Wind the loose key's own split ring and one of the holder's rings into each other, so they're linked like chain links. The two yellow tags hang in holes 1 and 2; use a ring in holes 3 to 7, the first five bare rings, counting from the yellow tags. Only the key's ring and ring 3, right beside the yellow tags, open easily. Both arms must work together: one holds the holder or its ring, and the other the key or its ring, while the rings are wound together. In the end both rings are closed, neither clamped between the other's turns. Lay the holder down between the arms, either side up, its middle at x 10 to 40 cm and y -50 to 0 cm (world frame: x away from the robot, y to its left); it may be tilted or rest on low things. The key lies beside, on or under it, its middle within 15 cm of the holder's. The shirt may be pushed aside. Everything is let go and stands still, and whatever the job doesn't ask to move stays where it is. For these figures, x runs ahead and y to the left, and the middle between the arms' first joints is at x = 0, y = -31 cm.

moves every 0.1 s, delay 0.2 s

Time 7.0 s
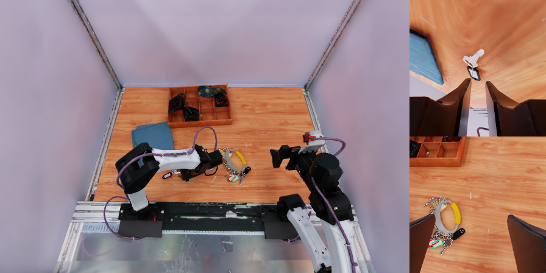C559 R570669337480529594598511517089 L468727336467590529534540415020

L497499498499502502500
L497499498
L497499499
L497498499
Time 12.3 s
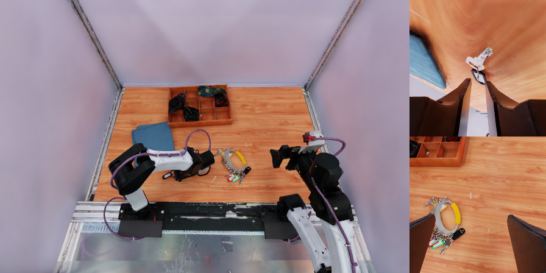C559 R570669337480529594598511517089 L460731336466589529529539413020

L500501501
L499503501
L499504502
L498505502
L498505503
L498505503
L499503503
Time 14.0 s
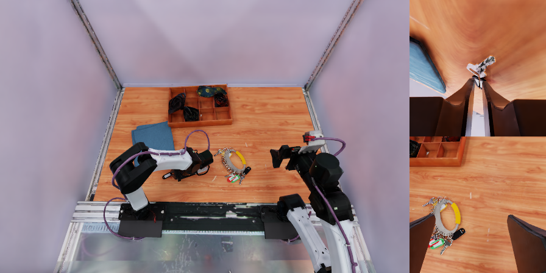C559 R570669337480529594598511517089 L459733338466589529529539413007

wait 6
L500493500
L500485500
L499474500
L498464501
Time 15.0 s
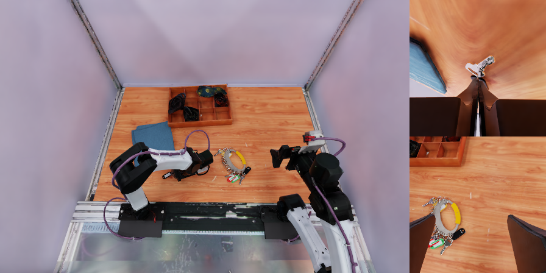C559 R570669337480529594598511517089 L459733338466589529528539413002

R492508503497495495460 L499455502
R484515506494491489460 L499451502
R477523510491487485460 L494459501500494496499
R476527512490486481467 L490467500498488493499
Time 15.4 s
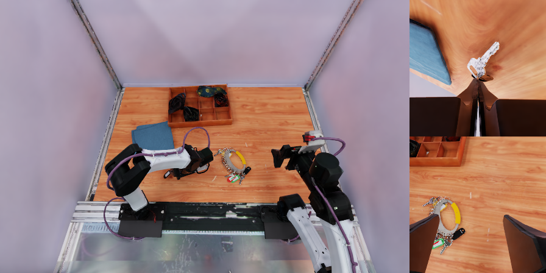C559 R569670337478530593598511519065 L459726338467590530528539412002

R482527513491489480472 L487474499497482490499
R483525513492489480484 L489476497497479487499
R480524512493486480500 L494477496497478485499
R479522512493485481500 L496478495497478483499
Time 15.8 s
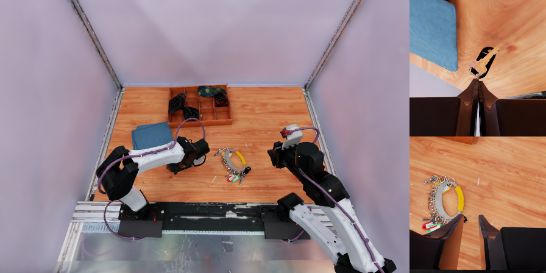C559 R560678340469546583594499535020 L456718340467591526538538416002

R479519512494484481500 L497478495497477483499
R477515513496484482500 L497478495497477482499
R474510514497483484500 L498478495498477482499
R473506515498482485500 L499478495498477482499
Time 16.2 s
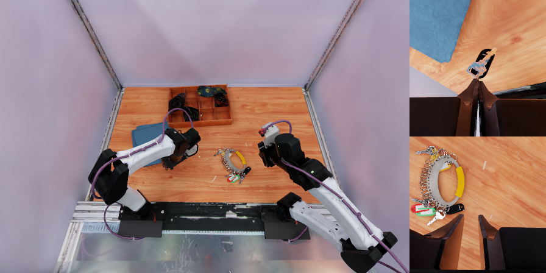C559 R554689343469564570586487550019 L452714340473595518558531425002

R473504516498483486500 L499478495498478482499
R472505516498482486500 L500477496498478482499
R471507515496481486500 L500477496498478482499
R471509514495481485500 L501477496499477482499
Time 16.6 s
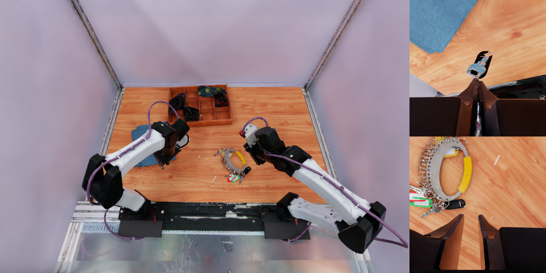C559 R547697346472577557573479565019 L449710341482598512576522439002

R471510513495481485500 L501477496499478482499
R471511511494481485500 L501476497499478481499
R474514509493481484500 L504480497499484485499
R475515508491481484500 L508484497500490488499
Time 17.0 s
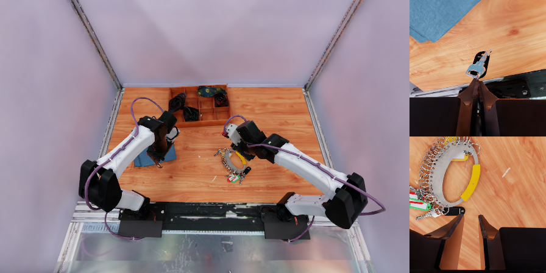C559 R538703351476586546557475578019 L445706341491599507589512456002

R476515507491481483500 L511488497500495492499
R477516505490480483500 L511489497501497493499
R477516504490480482500 L510489498502497494499
R479516504489480482500 L509489499502498494499
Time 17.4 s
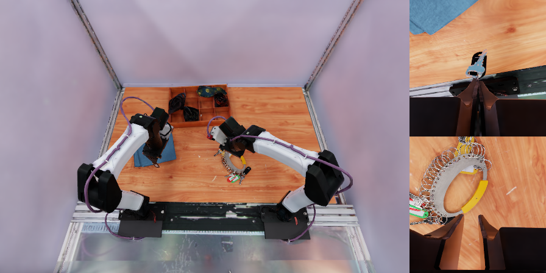C559 R530711355484593534540475588019 L444704340496600505594506465002

R480516503489481481500 L508490500502498494499
R483514501489482482500 L506493499501499496499
R490509498491485485500 L503497499
R498507495494490489500
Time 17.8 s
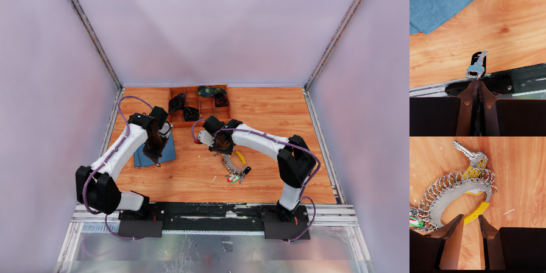C559 R521718359495597522521479596019 L446702340500600507595502467002

R505506493496493493500
R507505494498496495500
R506506494499497496500
R506510494498497496500
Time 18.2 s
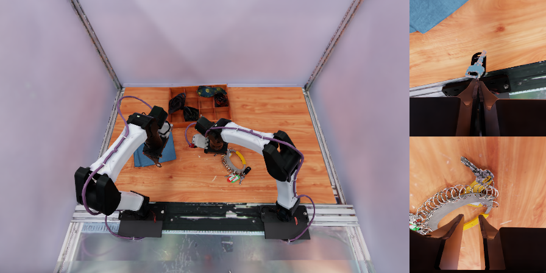C559 R518722360500599517511483598019 L446701340502600506595500468002

R506512494498497496500
R505513494498498496500
R505513494499498497500
R505509495499498497500
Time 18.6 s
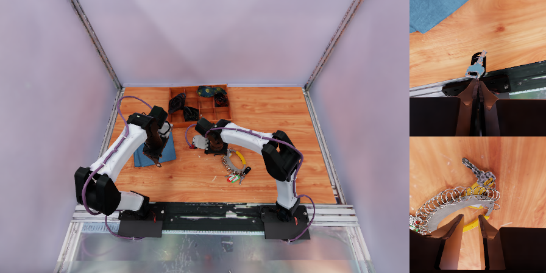C559 R518724359501599516510484598019 L446701340502600506595500468002

R505506495499498497500
R504502496499498497500
R504502495499498497500
R505502495499498497500
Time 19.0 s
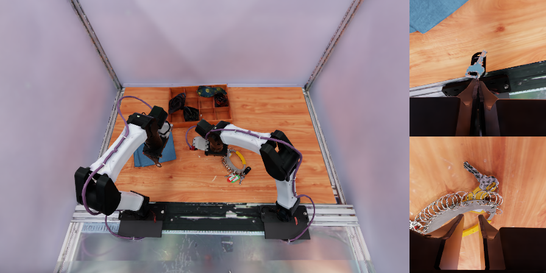C559 R518726359501599516510484598019 L446701340502600506595500468002

R505502495499498497500
R504501495499498497500
R503500496
R502499497
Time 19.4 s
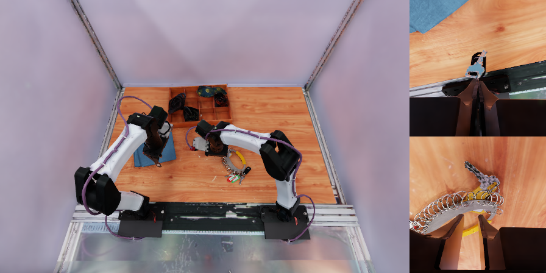C559 R519727359502599516509484598019 L446701340502600506595500468002

R502499498
R502500499
R502500499
hold
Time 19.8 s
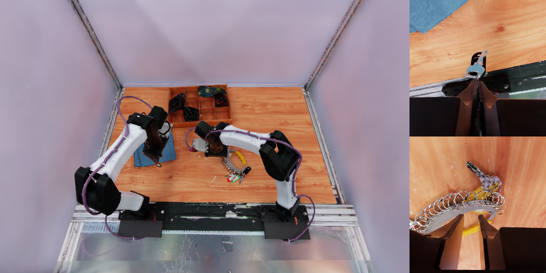C559 R519727358502599516507484598019 L446701340502600506595500468002

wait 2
R500502500
R499504500
R498505500
R496507500
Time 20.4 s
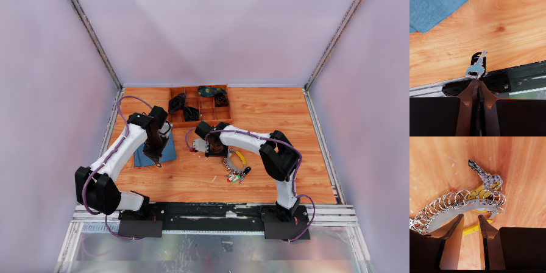C559 R519727358503599516507484598019 L446701340502600506595500468002

R495508501
R495509500
R495507501
R495504502
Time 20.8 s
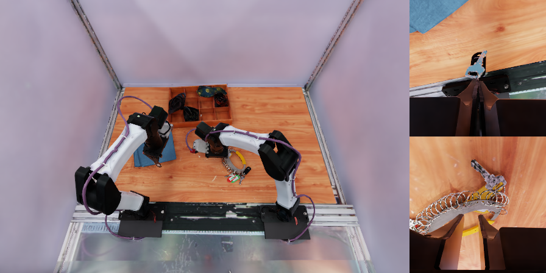C559 R520728357504599515507485599019 L446701340502600506595500468002

R494502503
R494502503502501502500
R494502503
R494502503
R495502503
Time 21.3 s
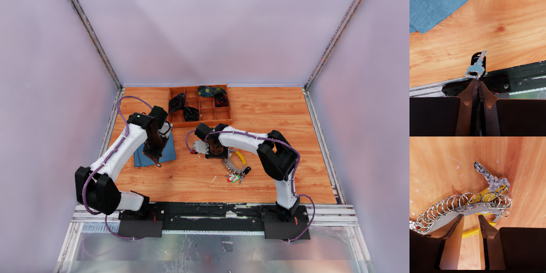C559 R520729357505599514506486599019 L446701340502600506595500468002

R497501502
R498500501
hold
hold
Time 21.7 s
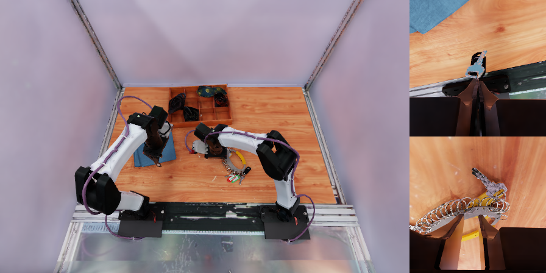C559 R518730358504599515506484599019 L446701340502600506595500468002

hold
R500502500
R500504501
R499505501
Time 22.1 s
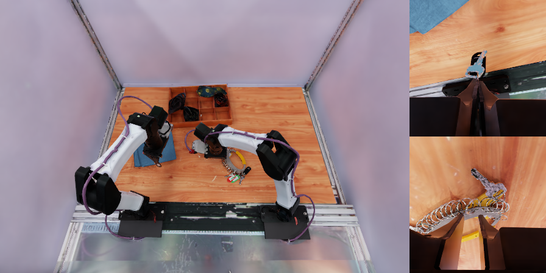C559 R518730358503599516507484598019 L446701340502600506595500468002

R500507501
R500507501
R500507501
R500505501
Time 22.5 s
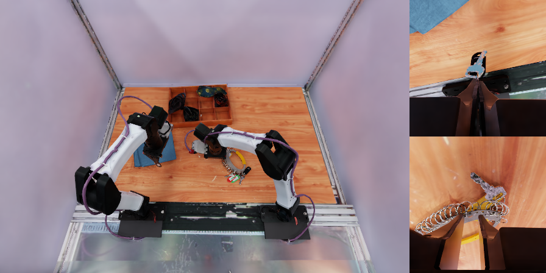C559 R518731358503599516507484598019 L446701340502600506595500468002

R500505501
R500505501
R500505501
R500505501
R500504500
R500504500
R500504500
R500504500
R500504500
R500504500
R500504500
R500504500
R500504500502500500495
R500504500505499500495
R499504500508499500500
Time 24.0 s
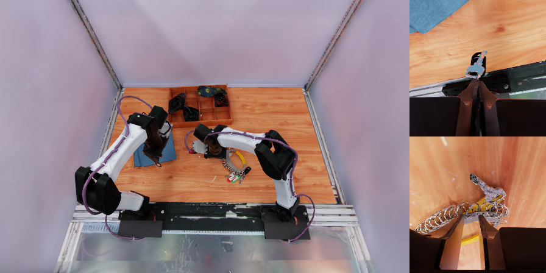C559 R518731358504599516507483598019 L446701340502600506595500468002

R500499499509498500500
R500499499510499501500
R500500499509499502500
R500500499510500501500
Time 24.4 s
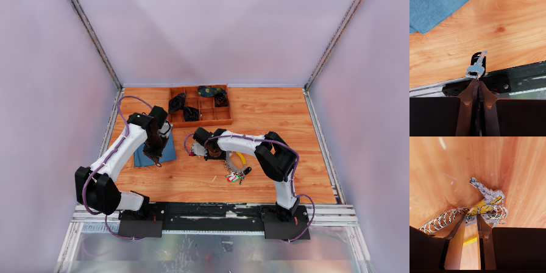C559 R518732359505597525505475597015 L446701340502600506595500468002

R500500499509500501500
R500500499509500501500
R499500499509500502500
R499500499509500502500
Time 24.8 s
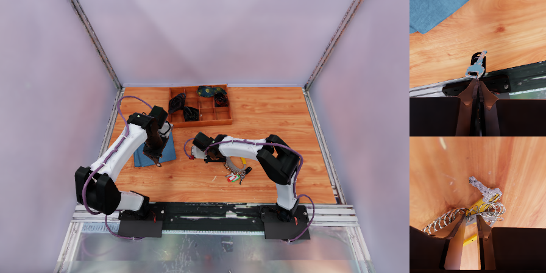C559 R518732359505593536502464593014 L446701340502600506595500468002

R499500498508500503500
R499501497505500503500
R499501496501501503500
R500498496
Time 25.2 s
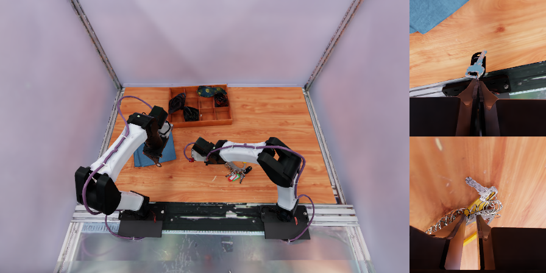C559 R518732359505589546500454589014 L446701340502600506595500468002

R499496497
R499496497
R499496497
R499496497
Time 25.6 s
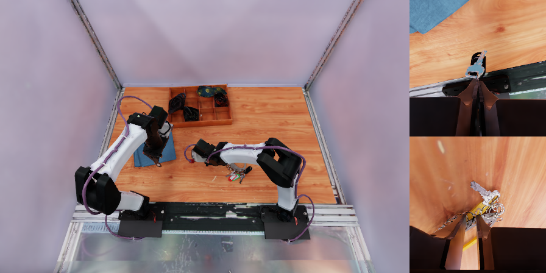C559 R518733359504588548501452588014 L446701340502600506595500468002

R499496497
R499496497
R499496497
R498496498
R498496499
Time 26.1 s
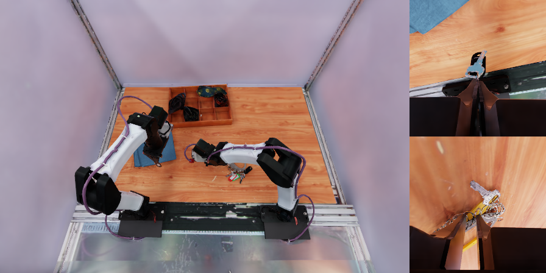C559 R518733359504588548502452588014 L446701340502600506595500468002

R498496500
R499496502
R499496503
R499497503
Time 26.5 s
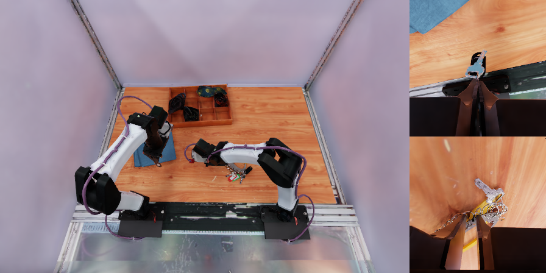C559 R518733358504589545503455589014 L446701340502600506595500468002

R499497504
R499497504
R499496504506499500500
R499497504509499500500
R499497503511498500500
R499497503514498500500
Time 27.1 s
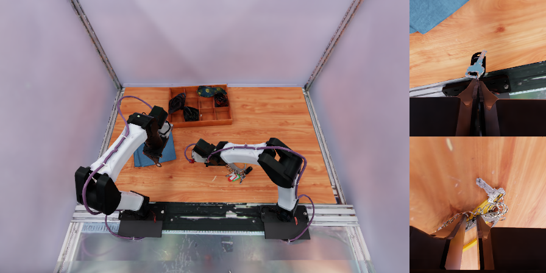C559 R518733358503589545503455589014 L446701340502600506595500468002

R500497503515498499500
R500497505516498499500
R501497506516498499500
R501497506516498499500
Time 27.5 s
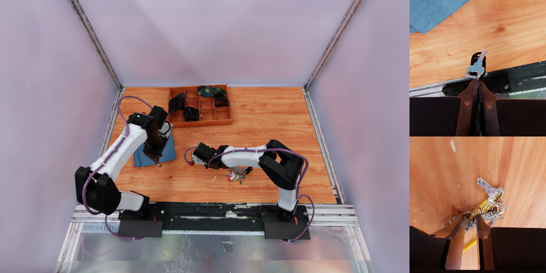C559 R517733357502586551501449586014 L446701340502600506595500468002

R501497505516498499500
R501497505516498499500
R501496505516498499500
R501496505516499499500
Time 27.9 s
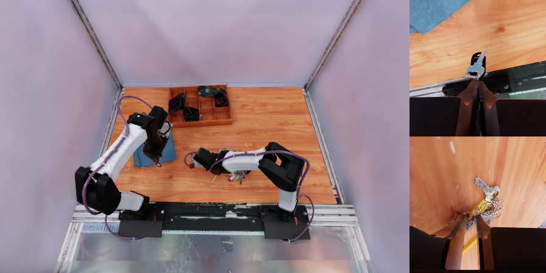C559 R517733357501580560499440580014 L446701340502600506595500468002

R501497505513499499500
R502497504510500499500
R502497504508500499500
R503497504507500499500
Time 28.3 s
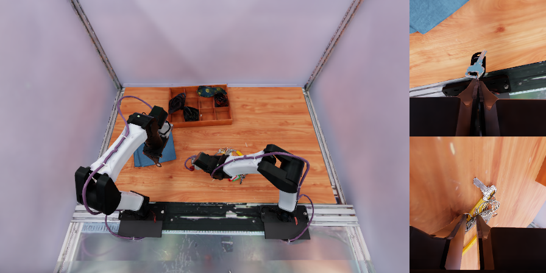C559 R517733357500574567498433574014 L446701340502600506595500468002

R504497504507500498500
R504497503507500498500
R504497503506500498500
R502497502504500498500
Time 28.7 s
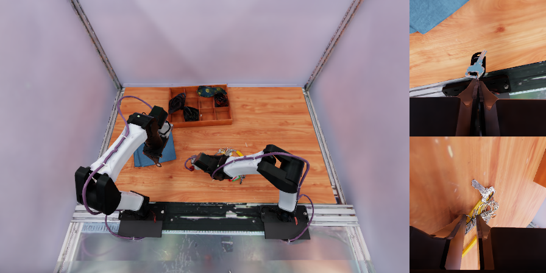C559 R517733358499572569499431572014 L446701340502600506595500468002

R501497503
R500498502
hold
hold
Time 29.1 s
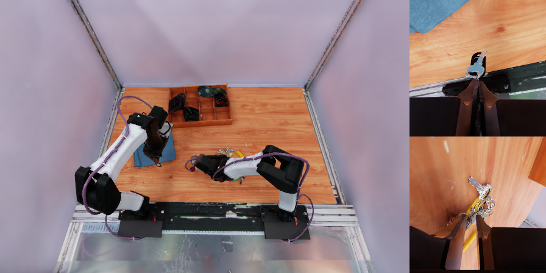C559 R518732358500570572497428570014 L446701340502600506595500468002

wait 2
R500500499499500500495
R500500498499500500495
R500500498499500500494
hold
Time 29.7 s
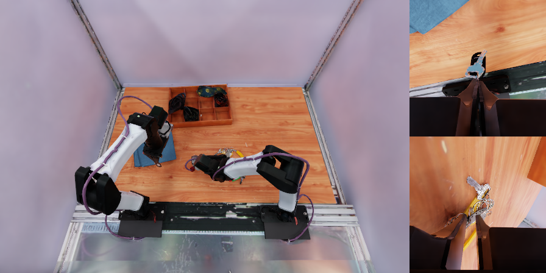C559 R518732358501569572497428569011 L446701340502600506595500468002

hold
hold
hold
hold
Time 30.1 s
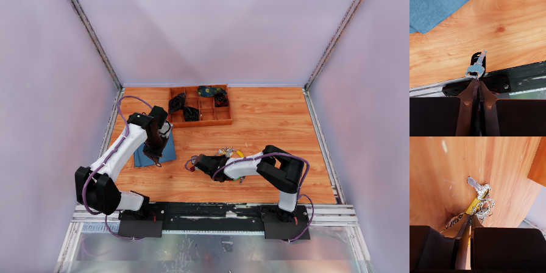C559 R518732358501569572497428569004 L446701340502600506595500468002

R499500500500500501496
hold
hold
hold
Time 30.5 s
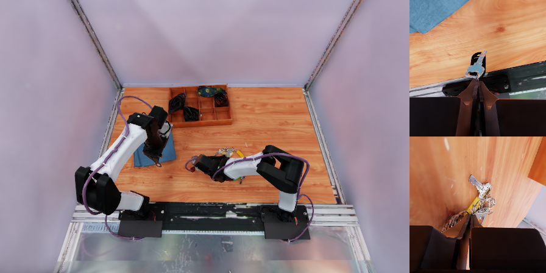C559 R518732358501569572496428569002 L446701340502600506595500468002

hold
hold
hold
hold
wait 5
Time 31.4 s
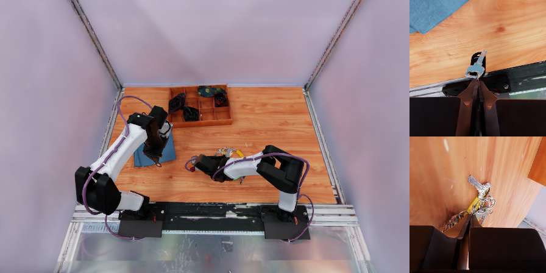C559 R518732358501569572497428569002 L446701340502600506595500468002

hold
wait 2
R501500499500500500514
R501500499500500500509
R501500499500500500507
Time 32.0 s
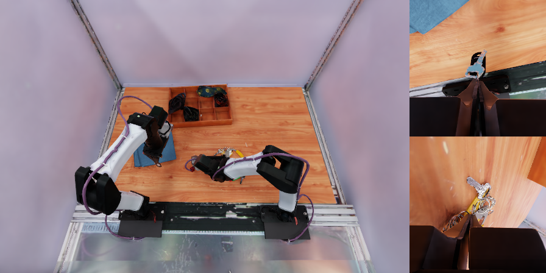C559 R517732358500569572497428569002 L446701340502600506595500468002

hold
R502502499
R502502499
R501502499
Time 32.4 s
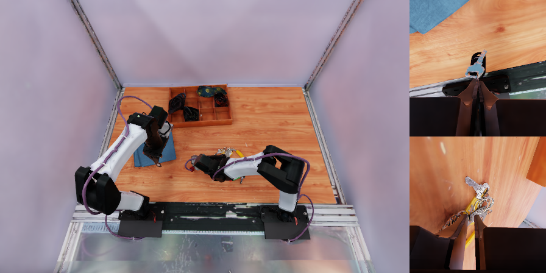C559 R517731358500569572498428569009 L446701340502600506595500468002

R501502500
R501502502
R501503503
R501504504
R501504504
R502504503
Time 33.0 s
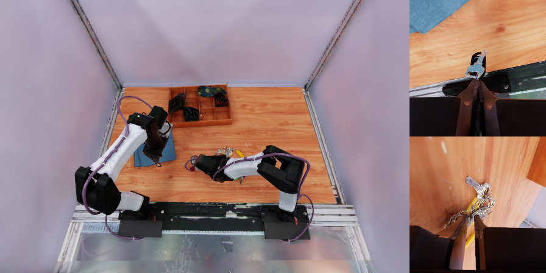C559 R517731358500569572498428569009 L446701340502600506595500468002

R503504503
R503505502
R503505503
R502505502
R502504501
R502504501
R502504501
R501504500
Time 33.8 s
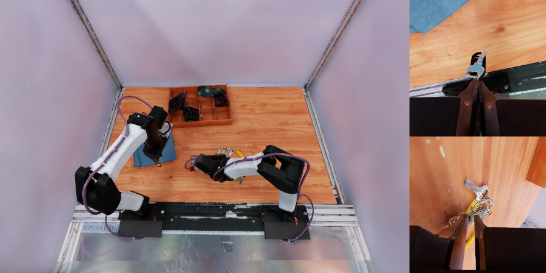C559 R517731359499569573499427569009 L446701340502600506595500468002

R501503500
hold
hold
hold
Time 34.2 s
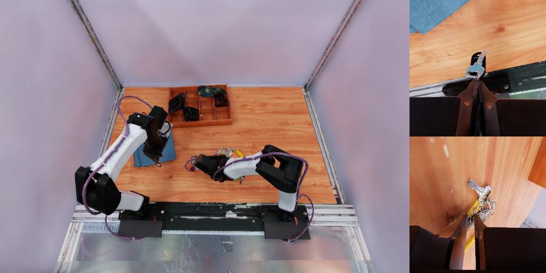C559 R517733359500569572497428569009 L446701340502600506595500468002

R499499501
R499498501
R499498501500501500491
R499498501500501500491
R499498501
R499498501
